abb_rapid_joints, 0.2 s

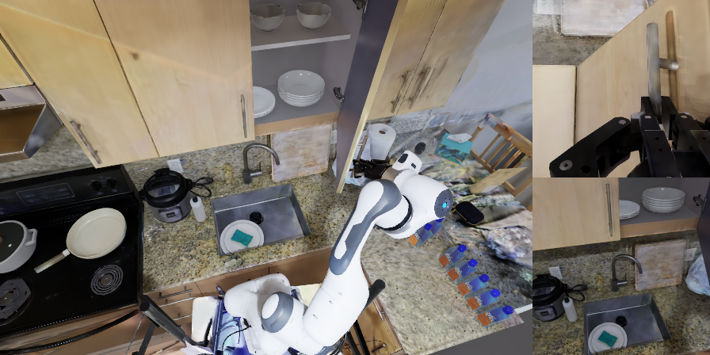R joints 9 -46 -52 -92 14 100 -53, 260 -394 874, 86 16 -48, -18 98 1, 12. Camera -342 21 1596, 63 -10 -77, -16 -99 0
MoveAbsJ [9.0,-45.8,-52.0,-92.3,14.0,100.0,-52.6], vmax, fine, tool0;
g_MoveTo 12.0;

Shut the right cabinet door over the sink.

MoveAbsJ [-0.6,-49.4,-40.9,-104.6,15.1,108.1,-48.0], vmax, fine, tool0;
g_MoveTo 0.2;
